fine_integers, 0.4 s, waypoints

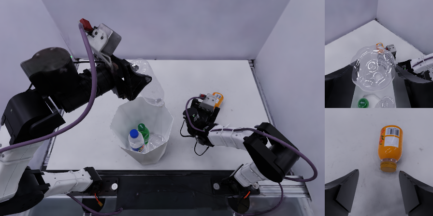R 341 -200 99, 86 -45 -24, -46 -89 2, 71. L 206 66 507, 67 -74 -10, -73 -67 12, 56. Camera -110 10 854, 51 0 -86, 0 -100 0
34086,-20039,9856,21958,-5166,17139,7101,20592,6627,50702,18375,-6906,15749,5566

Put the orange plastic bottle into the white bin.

33629,-21897,8822,21232,-5906,16813,7120,20536,6689,50582,18427,-6981,15716,1492
